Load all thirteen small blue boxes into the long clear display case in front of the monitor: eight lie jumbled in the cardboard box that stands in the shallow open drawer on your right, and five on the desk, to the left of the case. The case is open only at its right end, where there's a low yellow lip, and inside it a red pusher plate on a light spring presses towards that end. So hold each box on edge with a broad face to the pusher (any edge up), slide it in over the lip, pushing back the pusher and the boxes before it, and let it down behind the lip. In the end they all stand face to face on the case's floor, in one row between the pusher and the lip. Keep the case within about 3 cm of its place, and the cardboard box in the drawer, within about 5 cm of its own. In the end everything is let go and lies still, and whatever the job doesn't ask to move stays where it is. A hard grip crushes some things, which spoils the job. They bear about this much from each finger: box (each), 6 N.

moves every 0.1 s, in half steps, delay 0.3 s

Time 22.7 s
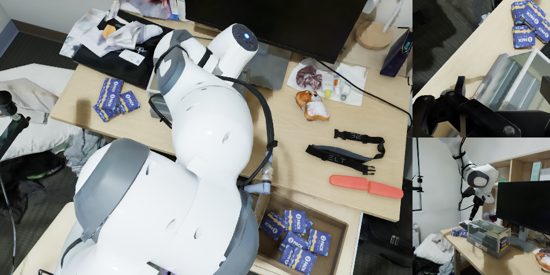C565 R475718384455588511460469586088e488600274

R426498546528472460500
R423496552530470460500
R429494554527472464500
R423494558527472464500
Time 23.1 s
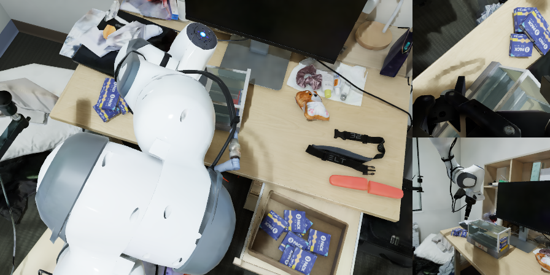C565 R464720385464592513448469579088e481597276

R420496561529470462500
R431494560529474466500
R426498562529474466500
R422500566531472465500
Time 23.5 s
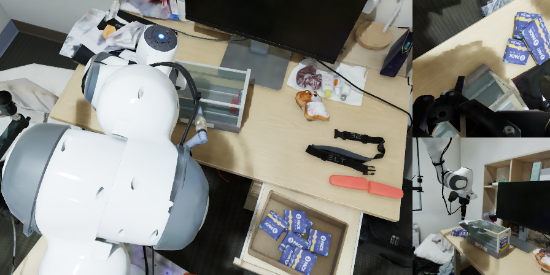C565 R452724388476596517432471567088e472594282

R428496562529474470500
R416500563531472471500
R412502563530470473500
R425496556526476480500
